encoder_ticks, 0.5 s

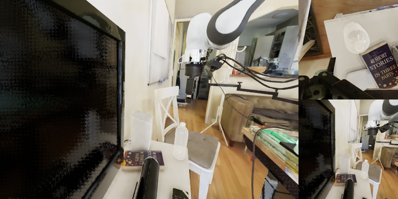R joints -4 -5 -9 -146 0 141 0, 437 -94 310, -1 3 -100, 21 98 3, 88. Camera 507 453 445, 21 -94 -25, -97 -23 4
1998,1988,1949,387,2050,3656,2045,88

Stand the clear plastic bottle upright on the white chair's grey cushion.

2002,2071,1955,381,2033,3751,2075,88
